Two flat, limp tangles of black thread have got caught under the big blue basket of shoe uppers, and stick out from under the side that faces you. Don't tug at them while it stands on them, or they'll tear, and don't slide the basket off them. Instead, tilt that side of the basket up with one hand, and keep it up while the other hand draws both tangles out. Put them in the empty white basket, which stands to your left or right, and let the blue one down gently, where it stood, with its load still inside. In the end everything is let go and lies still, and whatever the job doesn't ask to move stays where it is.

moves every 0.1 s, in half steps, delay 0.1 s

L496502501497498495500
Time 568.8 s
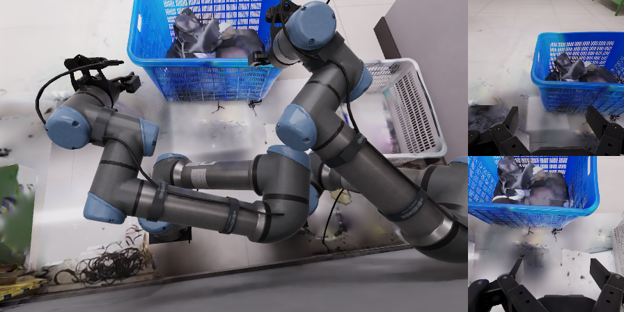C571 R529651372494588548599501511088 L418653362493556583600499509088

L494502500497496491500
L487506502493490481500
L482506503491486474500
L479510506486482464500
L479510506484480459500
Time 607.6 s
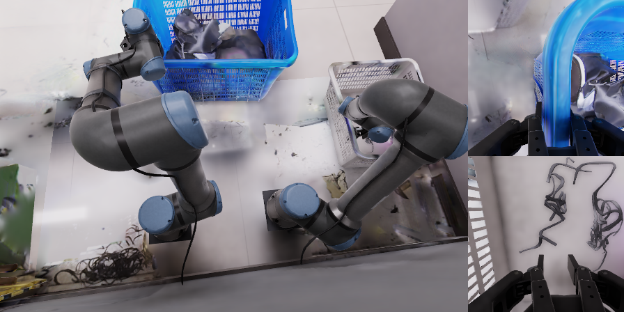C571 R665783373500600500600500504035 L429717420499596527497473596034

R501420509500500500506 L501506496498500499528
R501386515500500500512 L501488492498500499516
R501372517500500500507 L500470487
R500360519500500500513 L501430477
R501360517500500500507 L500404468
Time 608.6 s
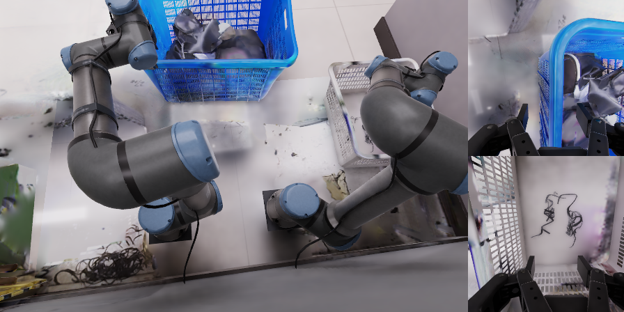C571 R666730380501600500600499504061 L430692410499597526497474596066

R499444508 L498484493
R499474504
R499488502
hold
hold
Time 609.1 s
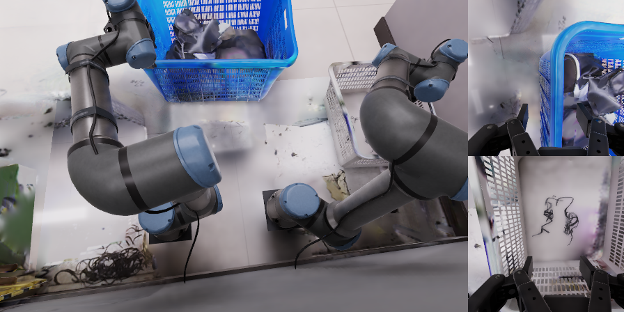C571 R666721381501600500600499504065 L429690409499597526497474596066

hold
hold
hold
hold
hold
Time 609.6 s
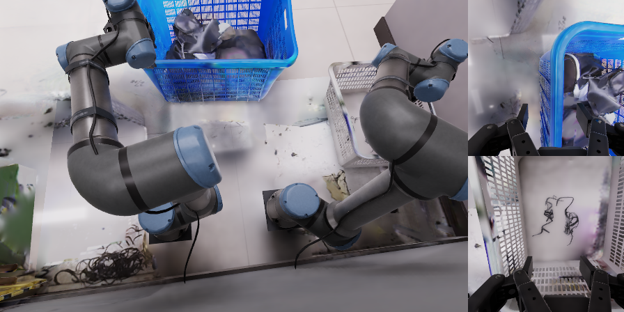C571 R666721381501600500600499504065 L429689409499596526497474596066

hold
hold
hold
hold
hold
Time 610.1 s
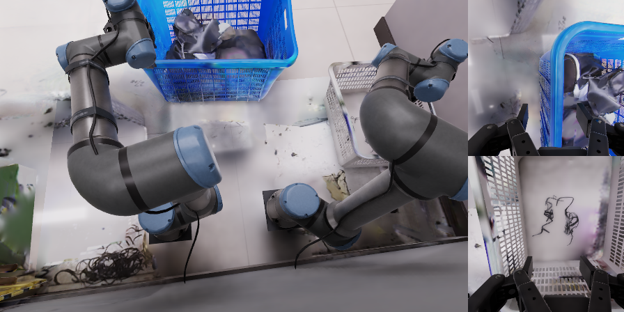C571 R666721381501600500600499504065 L429689409499596526497474596066

done
